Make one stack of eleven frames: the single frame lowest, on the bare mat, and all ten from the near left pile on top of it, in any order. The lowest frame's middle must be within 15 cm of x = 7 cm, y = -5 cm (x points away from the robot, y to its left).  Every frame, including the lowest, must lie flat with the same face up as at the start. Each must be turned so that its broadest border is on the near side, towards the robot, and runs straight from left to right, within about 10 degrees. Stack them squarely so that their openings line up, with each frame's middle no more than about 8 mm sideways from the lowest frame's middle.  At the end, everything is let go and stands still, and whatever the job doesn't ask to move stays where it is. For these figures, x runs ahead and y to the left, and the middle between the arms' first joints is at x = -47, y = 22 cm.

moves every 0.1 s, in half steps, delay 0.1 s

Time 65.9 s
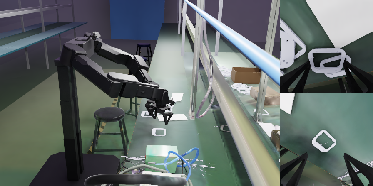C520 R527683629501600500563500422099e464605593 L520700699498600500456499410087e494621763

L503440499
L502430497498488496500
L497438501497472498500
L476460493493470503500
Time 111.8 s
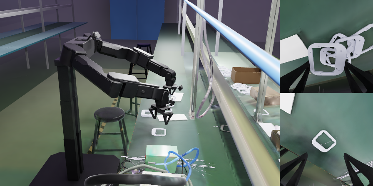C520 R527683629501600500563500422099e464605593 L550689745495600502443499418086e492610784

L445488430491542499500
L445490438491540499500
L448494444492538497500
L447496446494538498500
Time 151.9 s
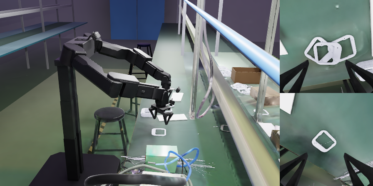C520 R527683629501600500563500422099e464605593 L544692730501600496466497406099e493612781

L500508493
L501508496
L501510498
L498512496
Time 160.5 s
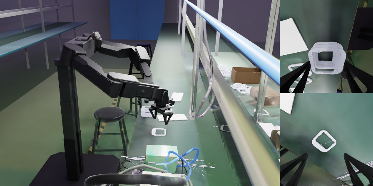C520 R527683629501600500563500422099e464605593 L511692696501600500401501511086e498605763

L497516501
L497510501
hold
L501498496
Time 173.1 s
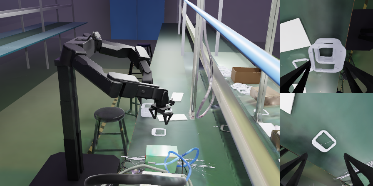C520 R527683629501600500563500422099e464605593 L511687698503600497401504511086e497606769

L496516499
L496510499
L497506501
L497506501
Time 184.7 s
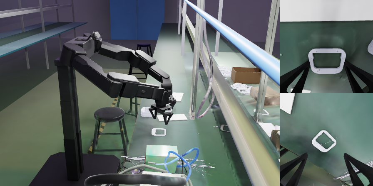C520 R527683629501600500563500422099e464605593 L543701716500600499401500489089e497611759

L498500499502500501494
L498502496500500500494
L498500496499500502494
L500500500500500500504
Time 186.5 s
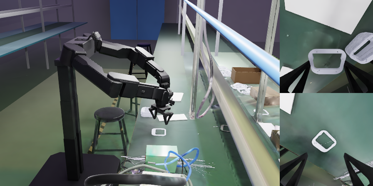C520 R527683629501600500563500422099e464605593 L536686712498600503411500454087e497607770

L472468477495468497500
L463476476494468501500
L463480476494468501500e502490501
L468482476496468499500e503486495
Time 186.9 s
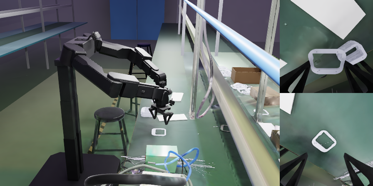C520 R527683629501600500563500422099e464605593 L530683707498600501427499431087e496608772

L472480481502470497500
L472474470498470496500
L464478460497472498500
L463482459496470499500e506498473
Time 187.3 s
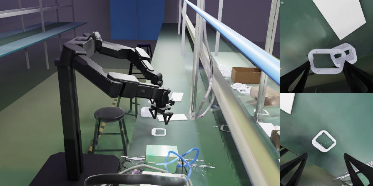C520 R527683629501600500563500422099e464605593 L524682706499600503449502414087e496608770

L462490460496470499500e504500472
L469490467498472496500
L465496470498470499500
L462506470496468502500
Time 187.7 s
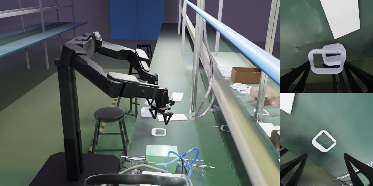C520 R527683629501600500563500422099e464605593 L517682701499600503473503404087e497610764

L470502466494474501500
L482496473496482499500
L495498482496494499500
L502502489
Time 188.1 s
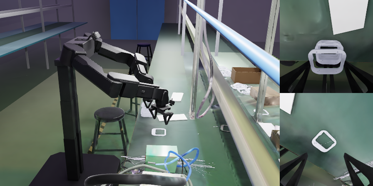C520 R527683629501600500563500422099e464605593 L511685697498600503489503401087e495617760

L508504496
L508506496
L512498496
L512498496
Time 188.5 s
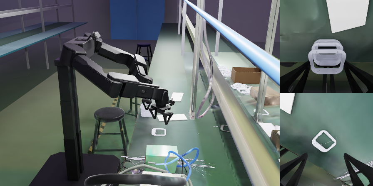C520 R527683629501600500563500422099e464605593 L510688696497600503488502401087e495619760

L512500496
L509504497
L509500497
L513492494
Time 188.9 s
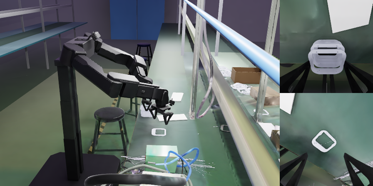C520 R527683629501600500563500422099e464605593 L510690696496600502488502401087e494620760

L515488495
L517486497
L517486497
L517486497
L514490497
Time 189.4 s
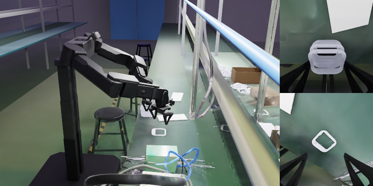C520 R527683629501600500563500422099e464605593 L510690696497600502489501401087e494621760

L510492499
L506494499
L503496499
L503496499
L503496499
L503496499
L503496499
L503496499
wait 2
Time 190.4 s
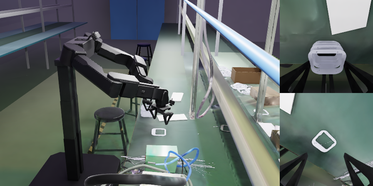C520 R527683629501600500563500422099e464605593 L511689696497600501489501401087e494621760

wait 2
L502506501
L501512503
L499512504
L497510505
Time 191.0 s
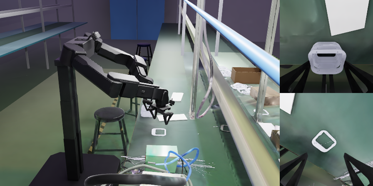C520 R527683629501600500563500422099e464605593 L512689695498600501489501401087e494620760

L495510504
L495510504
L495510504
L497508505
L498506503
L498506503
L496506502
L496506502
L496506502
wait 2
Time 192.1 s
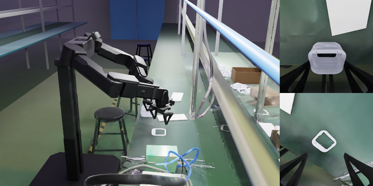C520 R527683629501600500563500422099e464605593 L511690696498600501489501401087e494621760

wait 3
L500506500
L500512500
L499514502
L499508502
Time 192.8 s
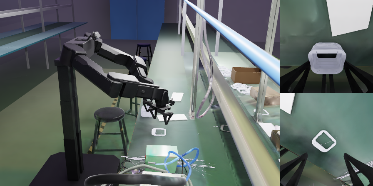C520 R527683629501600500563500422099e464605593 L511692696498600501489501401087e494622760

hold
hold
hold
L500500500500502500514
L500500500500502500514
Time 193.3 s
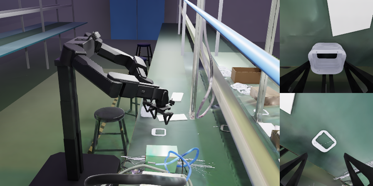C520 R527683629501600500563500422099e464605593 L511692696498600501489501401089e494622760

L500500500500500500510
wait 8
L500494500
L502490501
L504482498
L506472499
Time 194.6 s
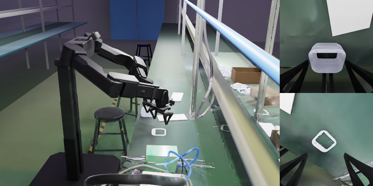C520 R527683629501600500563500422099e464605593 L511692696497600501489501401099e494622760

L506462499
L509450497
L515450524
L520456554
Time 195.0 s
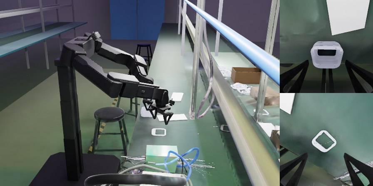C520 R527683629501600500563500422099e464605593 L511687696497600501490501401099e495619761

L523462568
L525468567
L520472561
L517476561
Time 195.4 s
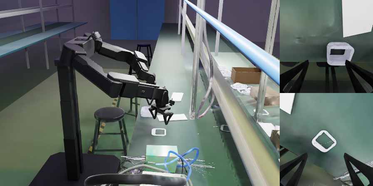C520 R527683629501600500563500422099e464605593 L515683708497600501490501401099e494614772

L521480566
L522480565
L520480564
L521482566
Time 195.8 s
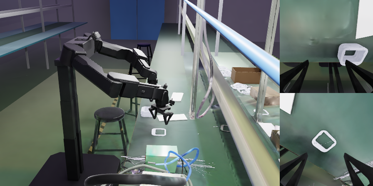C520 R527683629501600500563500422099e464605593 L519682721497600501490501401099e492612783

L521484566498502496500
L519486563
L518488567
L520490561e483472544
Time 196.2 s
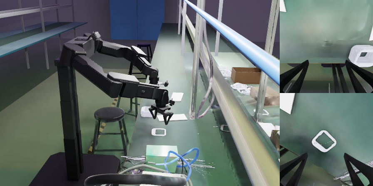C520 R527683629501600500563500422099e464605593 L522682735497600501489501401099e488609794

L521492562
L522488546
L519496541
L514498533
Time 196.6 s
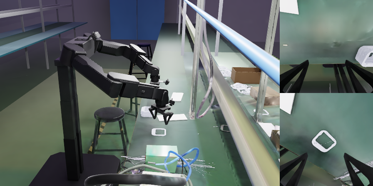C520 R527683629501600500563500422099e464605593 L524682743498600499488499401099e485606800

L512500539
L513500538
L509502530
L507502526
